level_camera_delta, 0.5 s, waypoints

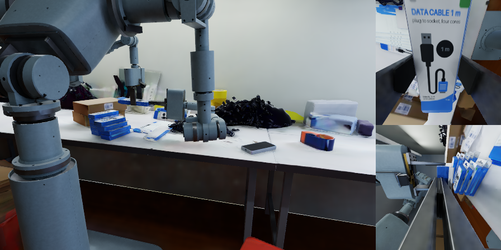R -187 195 1157, -96 -4 26, -4 100 3, 0. L -271 196 1180, 0 100 1, -26 1 -97, 62. Camera 382, 0 26 96, 100 0 0

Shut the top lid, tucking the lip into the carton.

R526499490500501500501 L495500503499500499486
